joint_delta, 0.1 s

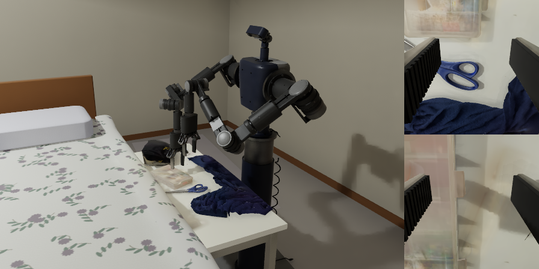R joints -32 89 30 -75 48 103 126, 449 -68 40, 4 3 -100, -92 -40 -4, 61. L joints -138 -105 150 -94 -42 125 -15, 423 61 166, 0 0 -100, -92 -40 0, 53. Camera 948 1676 879, -32 -88 -34, -94 34 0

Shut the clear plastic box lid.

R525480519462527537507499 L500500500500500500500501
